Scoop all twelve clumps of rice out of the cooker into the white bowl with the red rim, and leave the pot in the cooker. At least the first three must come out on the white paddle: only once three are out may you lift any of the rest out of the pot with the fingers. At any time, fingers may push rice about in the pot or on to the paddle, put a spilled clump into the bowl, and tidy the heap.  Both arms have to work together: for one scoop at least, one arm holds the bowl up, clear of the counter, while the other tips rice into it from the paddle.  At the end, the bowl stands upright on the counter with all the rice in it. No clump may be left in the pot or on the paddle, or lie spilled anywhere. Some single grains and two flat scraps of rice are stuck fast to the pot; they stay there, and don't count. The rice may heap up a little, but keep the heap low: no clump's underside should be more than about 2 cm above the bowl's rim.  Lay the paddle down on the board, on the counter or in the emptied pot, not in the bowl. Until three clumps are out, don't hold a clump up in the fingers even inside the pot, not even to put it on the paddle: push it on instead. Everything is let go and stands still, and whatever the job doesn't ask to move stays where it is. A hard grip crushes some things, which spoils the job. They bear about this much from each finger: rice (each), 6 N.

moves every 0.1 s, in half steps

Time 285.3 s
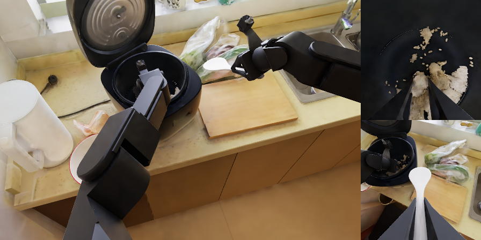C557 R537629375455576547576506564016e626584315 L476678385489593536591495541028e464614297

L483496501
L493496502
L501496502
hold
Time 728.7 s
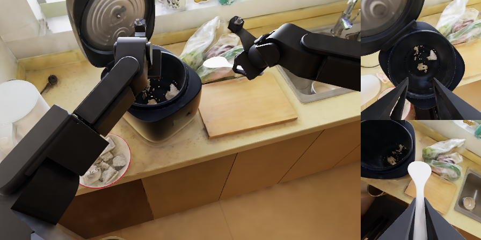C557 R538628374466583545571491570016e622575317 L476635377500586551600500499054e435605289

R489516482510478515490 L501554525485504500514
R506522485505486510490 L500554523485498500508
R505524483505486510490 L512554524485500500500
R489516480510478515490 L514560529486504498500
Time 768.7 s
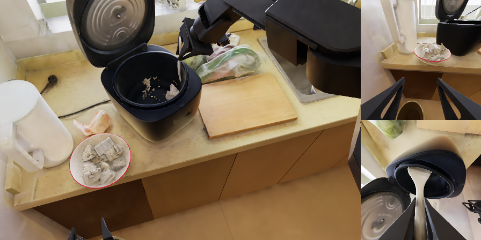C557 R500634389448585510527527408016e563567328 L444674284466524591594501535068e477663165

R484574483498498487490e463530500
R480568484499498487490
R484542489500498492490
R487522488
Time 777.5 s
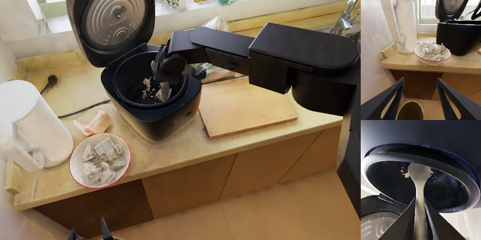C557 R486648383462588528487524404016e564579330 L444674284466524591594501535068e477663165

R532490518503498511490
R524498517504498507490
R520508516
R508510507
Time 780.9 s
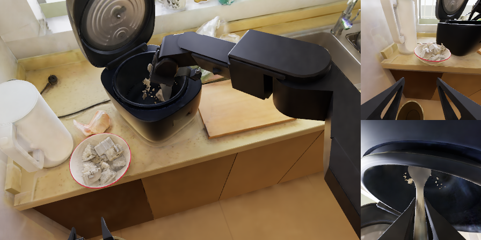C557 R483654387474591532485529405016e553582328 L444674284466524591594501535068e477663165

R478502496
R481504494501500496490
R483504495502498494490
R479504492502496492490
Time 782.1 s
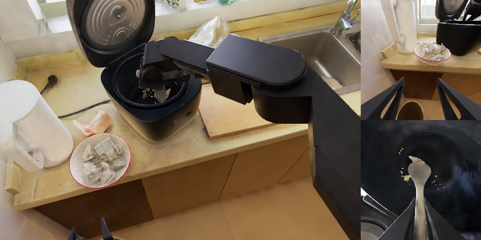C557 R477656384480592534495534406016e543582325 L444674284466524591594501535068e477663165

R481498486500490500490
R483494493
R489494495
R492494498
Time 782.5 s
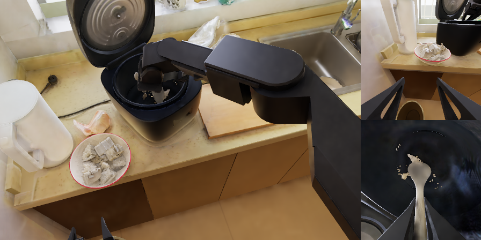C557 R475657383479592533498534406016e543582325 L444674284466524591594501535068e477663165

R492494498
R492494498
R492494498
R494494498
R496496499
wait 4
R504486501497500503490
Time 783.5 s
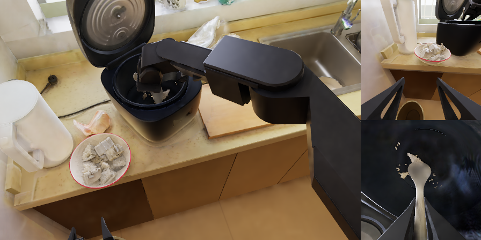C557 R475657383479592533499534406016e542582325 L444674284466524591594501535068e477663165

R508474502494500505490
R515462506493502508490
R519454512493504510490
R525458515491506510490
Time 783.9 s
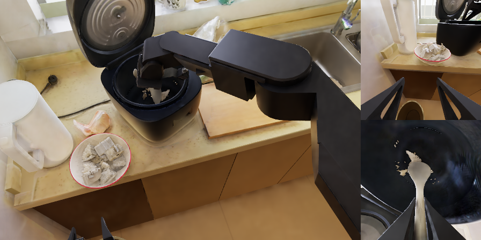C557 R475652381475593528498529404016e545580326 L444674284466524591594501535068e477663165

R521462512489506509490
R519464507488504511490
R521462512488506513490
R529462517486508513490
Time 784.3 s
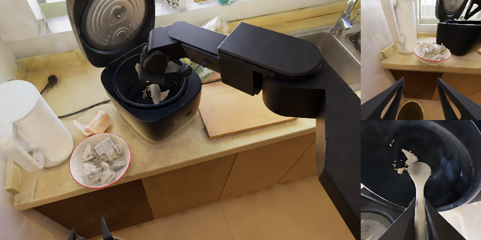C557 R476648380469593519497519402016e548579327 L444674284466524591594501535068e477663165

R525464515486508513490
R520474518493508508490
R521480523499508504490
R518486518499506502490
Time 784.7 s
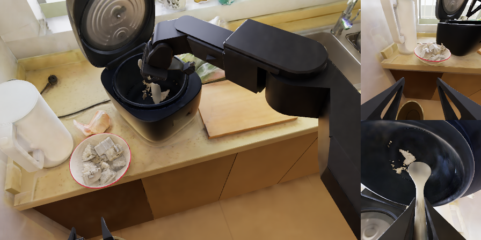C557 R477646379467593515495514401016e550579327 L444674284466524591594501535068e477663165

R514486517501506504490
R514486517
R515486515
R511488512
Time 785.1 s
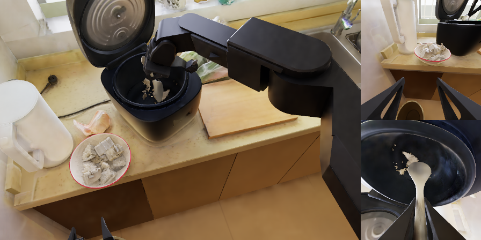C557 R479644382466593516492514401016e552578328 L444674284466524591594501535068e477663165

R501492502
hold
hold
hold
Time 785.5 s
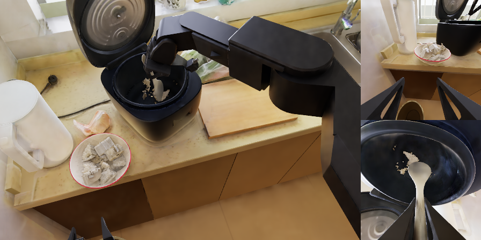C557 R479644382466592516492514401016e553578328 L444674284466524591594501535068e477663165

hold
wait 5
R509504505506500502490
R519508507510502503490
R531514507512502501490
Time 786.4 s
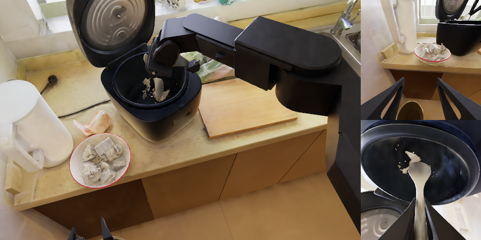C557 R481644384463590521488518402016e556578329 L444674284466524591594501535068e477663165

R529516506512502503490
R525520501507498504490
R522522502507498504490
R523530507
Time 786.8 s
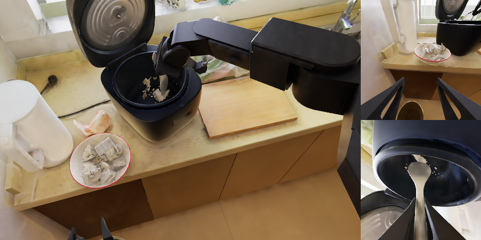C557 R484644386458587527486524404016e564578330 L444674284466524591594501535068e477663165

R526538505502500499490
R516534503
R512534493
R507532492
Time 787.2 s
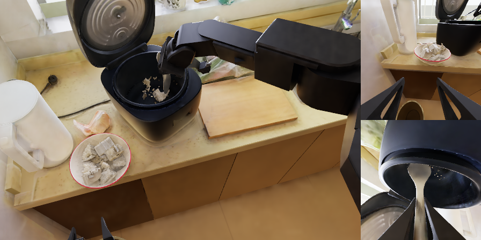C557 R487645388458586530485526405016e566578330 L444674284466524591594501535068e477663165

R505528491
R505528491
R505530491
R504524493
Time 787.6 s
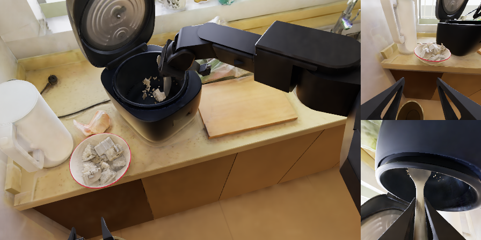C557 R487647387459586529486525404016e566579330 L444674284466524591594501535068e477663165

R501512496
hold
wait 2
R499504502
R499510504501502498490
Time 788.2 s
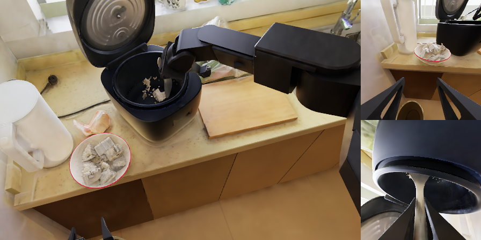C557 R488648387459586529486525404016e566580330 L444674284466524591594501535068e477663165

R500516506499502496490
R498520506
R491518504499502496490
R486516498500502494490
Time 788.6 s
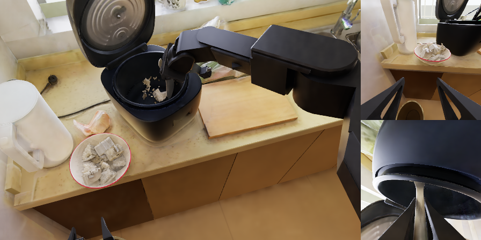C557 R488651388462588529486525404016e564581330 L444674284466524591594501535068e477663165

R483516495500502494490
R486514498
R486514498499500496490
R487514501502502494490
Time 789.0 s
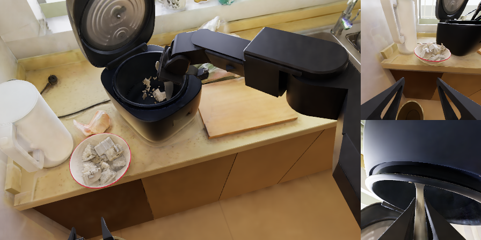C557 R487653388465589530485526405016e560582330 L444674284466524591594501535068e477663165

R480512496502502492490
R479514492500500492490
R481512494
R484510497502502494490
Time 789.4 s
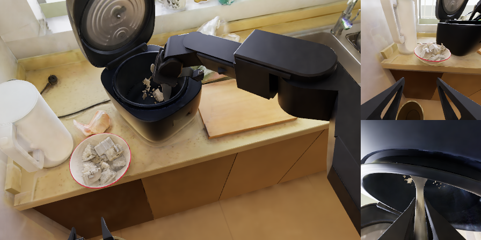C557 R485655387469590531486527405016e556582329 L444674284466524591594501535068e477663165

R486510498502502492490
R478508496502500494490
R475508493502500494490
R478510496502502492490
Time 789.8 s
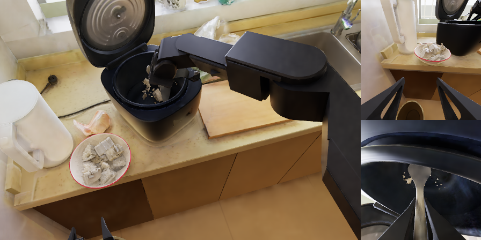C557 R482656387473591532487529405016e552583328 L444674284466524591594501535068e477663165

R484508497502502494490
R483506495501500496490
R485506496502498494490
R481506494502498494490
